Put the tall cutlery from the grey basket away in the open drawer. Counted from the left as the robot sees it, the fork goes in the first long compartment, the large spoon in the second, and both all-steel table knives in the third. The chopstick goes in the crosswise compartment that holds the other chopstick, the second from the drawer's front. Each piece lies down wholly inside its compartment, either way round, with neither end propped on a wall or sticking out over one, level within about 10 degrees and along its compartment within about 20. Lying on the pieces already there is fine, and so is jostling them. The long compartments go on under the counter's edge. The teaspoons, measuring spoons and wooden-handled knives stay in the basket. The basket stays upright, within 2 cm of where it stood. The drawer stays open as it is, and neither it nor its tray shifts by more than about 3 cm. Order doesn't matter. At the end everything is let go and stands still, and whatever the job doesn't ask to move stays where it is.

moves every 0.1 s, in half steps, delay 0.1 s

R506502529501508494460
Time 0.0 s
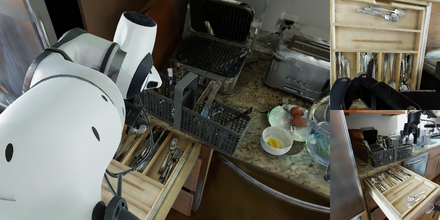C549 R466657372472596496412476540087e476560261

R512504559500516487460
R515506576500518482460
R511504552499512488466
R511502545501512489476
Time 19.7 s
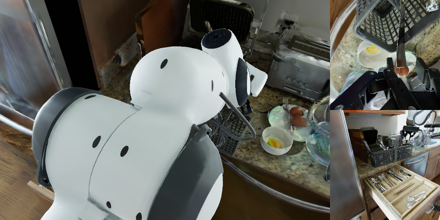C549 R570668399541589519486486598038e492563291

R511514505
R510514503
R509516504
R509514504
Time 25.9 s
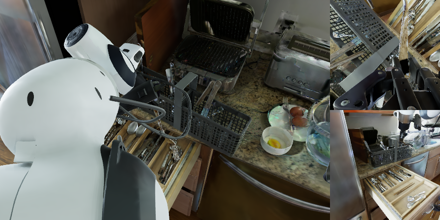C549 R492661397544587522414548482020e476559272

R458532509486466493490
R459532507487466494490
R459530507487466494490
R460530505487464494490
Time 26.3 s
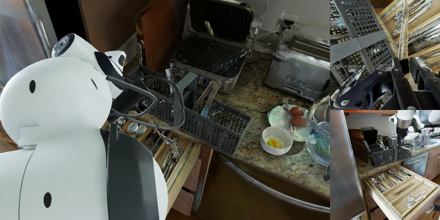C549 R482667398543587524425549456020e476560276

R462532504487464494490
R465534503487466494490
R465534503487466494490
R464534505487464494490
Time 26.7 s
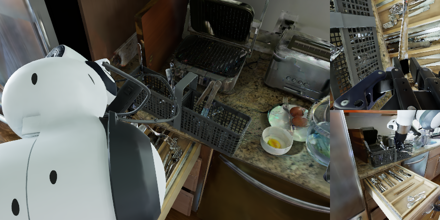C549 R474674398541587526443547433020e475560280

R466532501487464496490
R467534500487464496490
R466534501487464494490
R464534501489466495490
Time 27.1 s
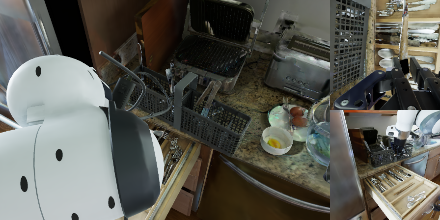C549 R467681398537588528466541415020e475561284

R464534501488466497490
R466534501487464496490
R468534502487464494490
R465534503487464494490
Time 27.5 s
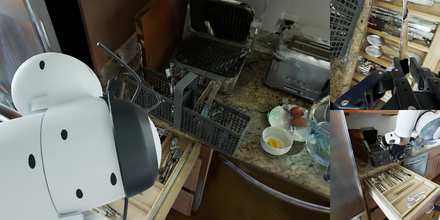C549 R459689397533590529492533406020e474562289

R466532501489464495490
R466534501488466497490
R466534501487466496490
R465534503487464494490
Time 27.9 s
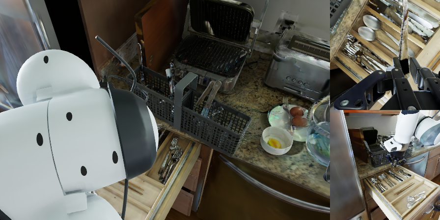C549 R452696396529591529519524405020e473564295

R462534504487464494490
R466534501487466494490
R466534501487466496490
R465534503488464497490
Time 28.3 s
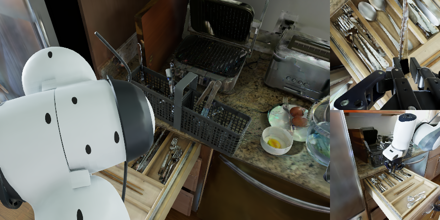C549 R445703396526593527545513412020e472566302

R466534501488464497490
R465534503487464494490
R463534502487466494490
R465534503487466494490
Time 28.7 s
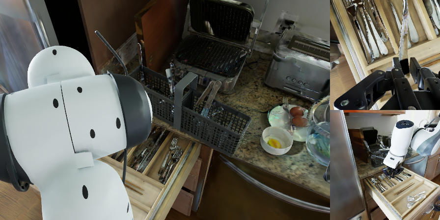C549 R437710396523594525568503427020e471570309

R468534502487464494490
R472540511490464493490
R476550522493466492490
R499552539502480492490
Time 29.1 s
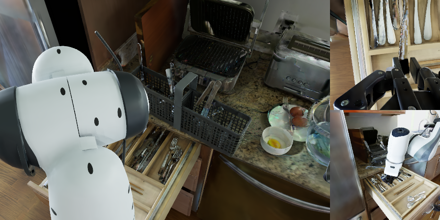C549 R431718397521595524585494448020e470575317

R517548553511492492490
R520536550514494494490
R513536537513496495490
R513534533513500495490
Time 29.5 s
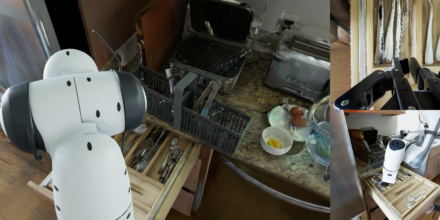C549 R435727406525591532587493452020e467582325

R510530529511500496490
R507524523508498497490
R506520516508498497490
R504520511508500497490
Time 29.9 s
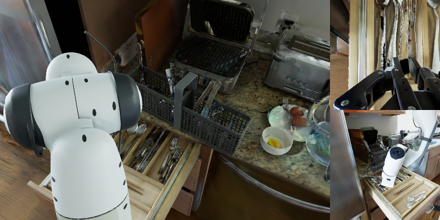C549 R437732411527588538587494452020e465586328

R501520507506500496490
R502514510506500496490
R503514508506500496490
R502514505505500498490
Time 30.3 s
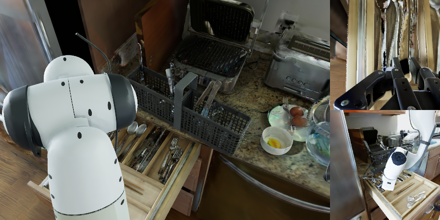C549 R438735412530586542587494451020e463589330

R502516505505500498490
R502510505
R500506504
hold
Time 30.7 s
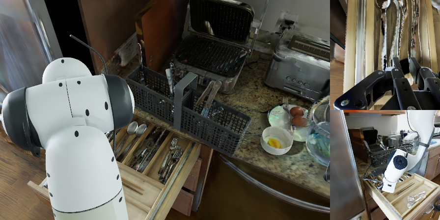C549 R438737412530584544587494451020e462590331

hold
hold
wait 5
R500498500500500500515
R500498500500500500515
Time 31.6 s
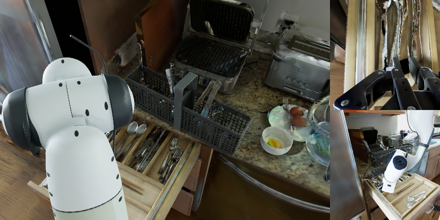C549 R438737413530584544587494451020e462590331

R500496500500500500515
R501494498500500500507
R501446498502508505500
R503400499506518510500
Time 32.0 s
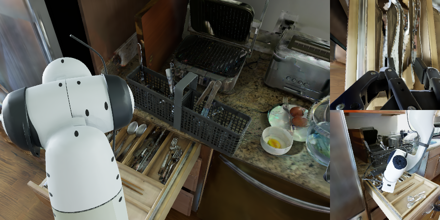C549 R438735413530585544586496449035e463587328

R509390504510524516506
R514424502509530518506
R514456509508532520500
R511454514509530518500
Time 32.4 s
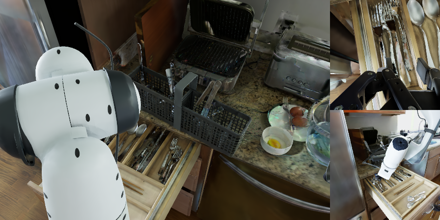C549 R440716415529585544572511432041e467578320

R512450512511530519500
R515454510510530520500
R514454511510530520500
R513454511511532519500
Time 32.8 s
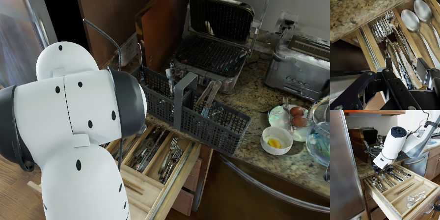C549 R443705419526585545552527419041e469574315

R512454512509532518500
R514454511509530518500
R516454512511530519500
R513454511511530519500
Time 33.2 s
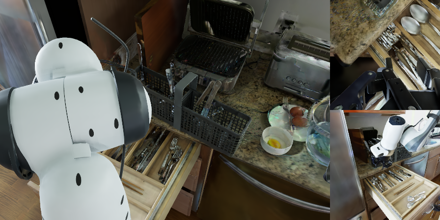C549 R445695423525585546526540412041e471571310

R513456511511532519500
R514454513511532519500
R515454514511530519500
R514454513508530520500
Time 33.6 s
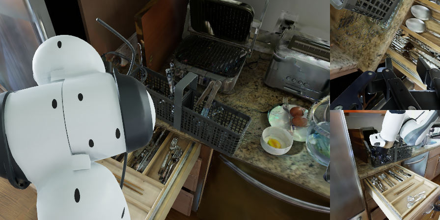C549 R448685426524585547498549413041e472568306

R514454513511530519500
R514454513511532519500
R515458514509532518500
R516458517509530518500
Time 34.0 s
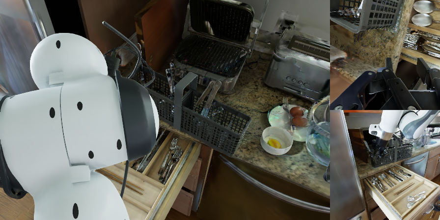C549 R451675429523584549470553421041e474566302

R516460519511532519500
R518460518511532519500
R519462520510532516500
R521464521510532516500
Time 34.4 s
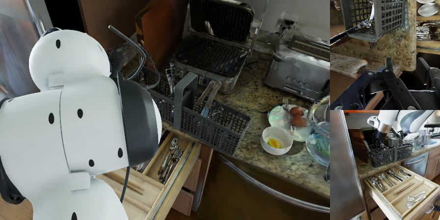C549 R455666434523583550445553436041e474565300

R518468522511532519500
R521468526511530519500
R522470528512530517500
R523474531512532517500
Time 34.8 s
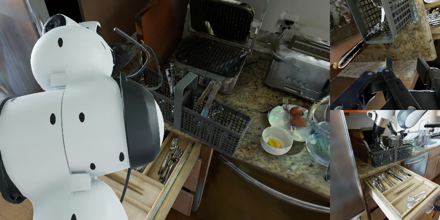C549 R459658440523582552424549457041e475566301

R524480534510532516500
R527482535510532516500
R528484538510532516500
R529488541512532517500
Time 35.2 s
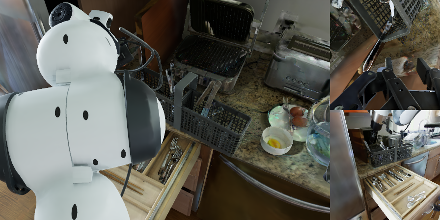C549 R465654447525581553411540481041e475567304

R530490543512532517500
R530490543510532516500
R527490540510532516500
R523494535509526513500
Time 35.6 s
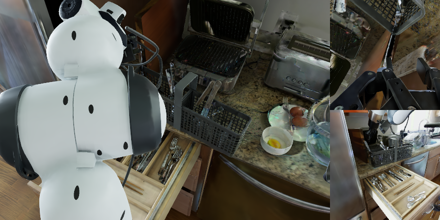C549 R471651456528580554404528507041e475570309

R517498526506520510500
R513506519505516507500
R508510515504512506500
R507514512503510504500
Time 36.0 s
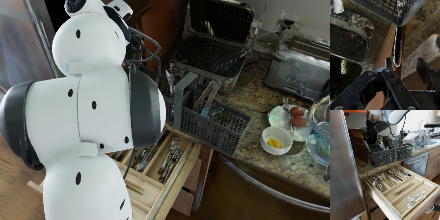C549 R474652460529579553404522520041e475572313

R507510512503508504500
R506508510503508504500
R509508509503508504500
R508510511503508504500
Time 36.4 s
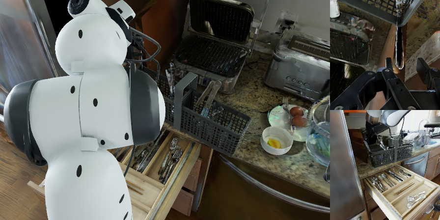C549 R475654463530579553405518526041e475574316

R505508509503506504500
R500504504
hold
R501498498
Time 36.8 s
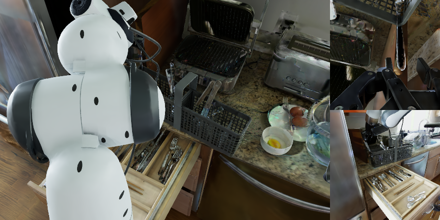C549 R475655464530579553406516528041e475575317

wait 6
R506518512501498498500
R508532520
R509538527504498497500
R507524521
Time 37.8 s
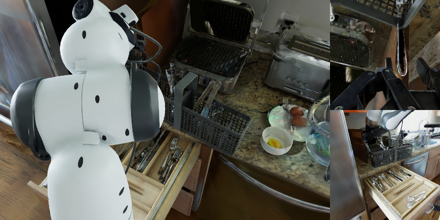C549 R477661466531578554406518528041e475576319

R505512513
R505512513
R505514513
R505514513
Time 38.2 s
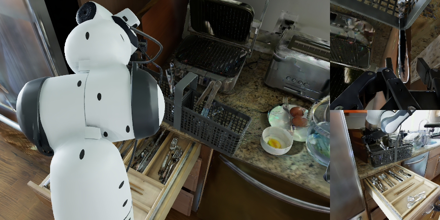C549 R478664468531578554406518528041e475579322

R503506508
R503506508
R504510511
R504510511
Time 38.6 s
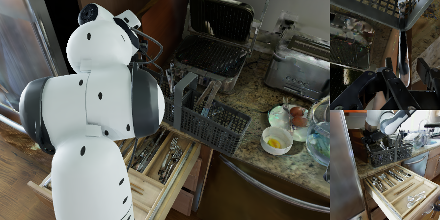C549 R479665469531578554406518528041e475580324

R503506508500500500460
R502500505500500500460
R500500504500500500464
R501502503500500500473
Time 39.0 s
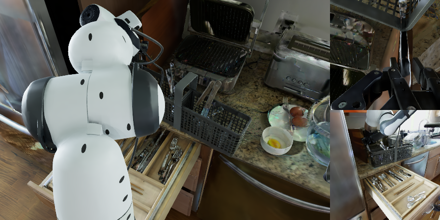C549 R479666470531578554406518528018e475581325

R501502503500500500483
R501502503500500500483
R501502503500500500483
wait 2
R497462505
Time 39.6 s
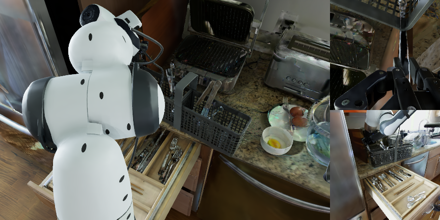C549 R479666471531578554406518528017e475581324

R495424511
R493394510
R492402503
R492406503
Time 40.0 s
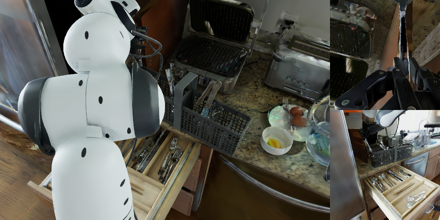C549 R478648473531578555406518528017e475578322

R495396502
R495386493
R493386488
R495436491
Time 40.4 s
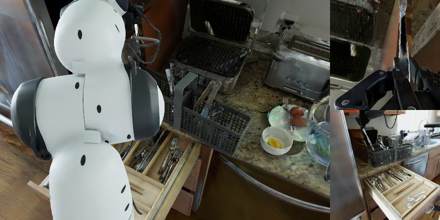C549 R477625472531578555406518528017e475576319

R500484496
R502510501
hold
R501490498
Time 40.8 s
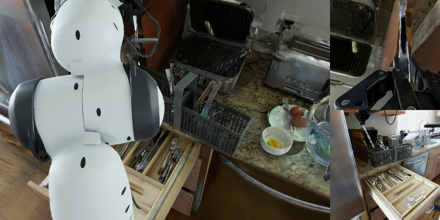C549 R477624472531578554406518528017e475576318

R499494497
hold
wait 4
R490500471496488494490
R479498443492476489490
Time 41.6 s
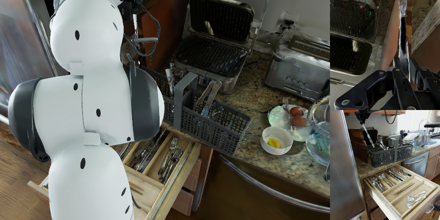C549 R476623471531578554405521524017e475574315

R479496441495480493490
R486498447495480491490
R481508447493474488490
R482506449494480490490
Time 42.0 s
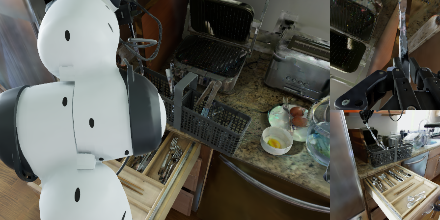C549 R471623458528578555405530506017e476568305

R486506447495480491490
R483520447494476488490
R485522453495480491490
R486520451494482488490
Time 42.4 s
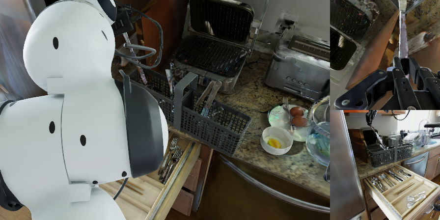C549 R467626447526579556407537491017e476563295

R486528451494478484490
R483532452497480488490
R487532454498480490490
R489536453495480487490
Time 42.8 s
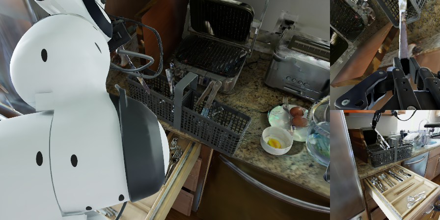C549 R464632437525578557415546475017e476561287

R488540452495482487490
R485538453497480488490
R485538453495478487490
R487540454495480487490
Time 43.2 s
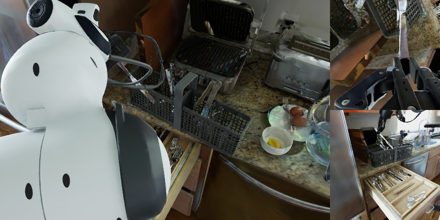C549 R461641426525578558425553461017e477560280

R487538454495480487490
R488540452496478485490
R490536455497482488490
R491538458494480488490
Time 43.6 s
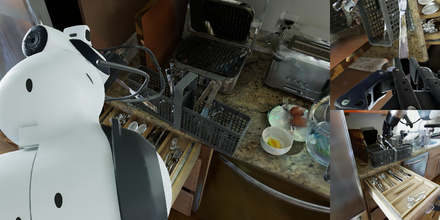C549 R458650416525577558438559448017e477559275

R493542459494474486490
R493534468495482491490
R498532468494480488490
R498538463492472485490
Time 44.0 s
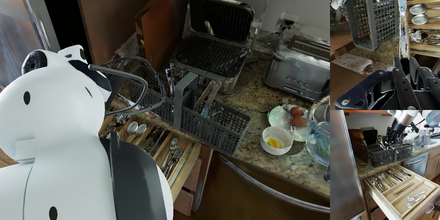C549 R457657409523578559454562436018e477559271

R498532472495482493490
R501528474495482493490
R501532474492474485490
R501552461487470485490
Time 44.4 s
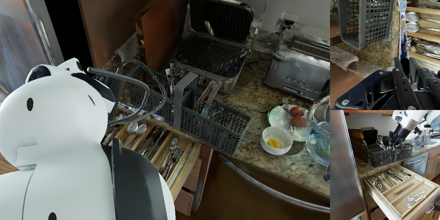C549 R457666401520579557472561426018e478559270

R506546465489468486490
R508542470489468486490
R506546469487470485490
R506546474487470485490
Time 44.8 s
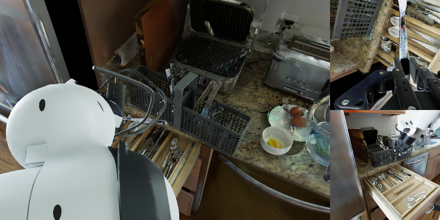C549 R458676393517582554498555417018e478559271

R507544477486468487490
R511544477486468487490
R511542477486470487490
R507544477486470487490
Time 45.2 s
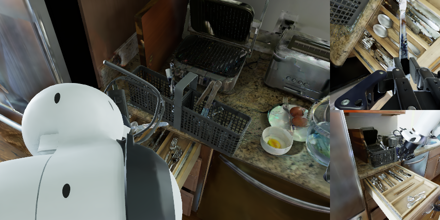C549 R460686388515586549525545414018e479559274

R509544477486470487490
R510544478486470487490
R510542478486468487490
R511544477486468487490
